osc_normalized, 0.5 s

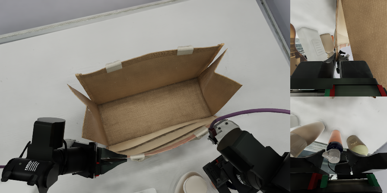R 142 -212 133, 20 6 -98, 34 -94 1, 83. L 262 47 132, 0 -74 -68, 91 -27 30, 3. Camera 163 4 818, 33 -8 -94, -25 -97 -1

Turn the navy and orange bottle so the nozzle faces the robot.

[0.001, -0.001, -0.001, 0.005, -0.009, 0.000, 0.04, 0.000, 0.000, 0.000, 0.000, 0.000, -0.005, 0.99]
